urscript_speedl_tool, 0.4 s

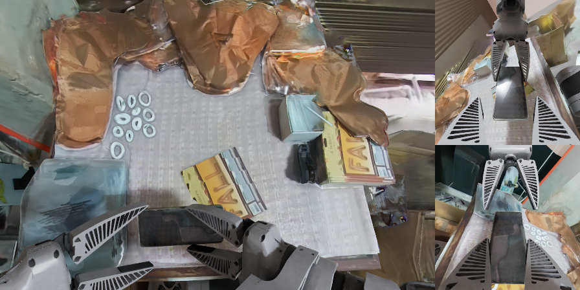R -18 450 -15, -76 57 29, -3 -49 87, 75. L -107 424 -28, 72 58 38, 5 50 -87, 106. Camera 612, 5 94 33, 100 -6 0

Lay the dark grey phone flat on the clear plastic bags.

speedl(in_tool([0.004, 0.001, 0.004, 0.02, 0.01, 0.00]), a=5) # right
rq_move(183) # right
speedl(in_tool([0.001, 0.000, 0.000, -0.01, -0.01, 0.01]), a=5) # left
rq_move(26) # left
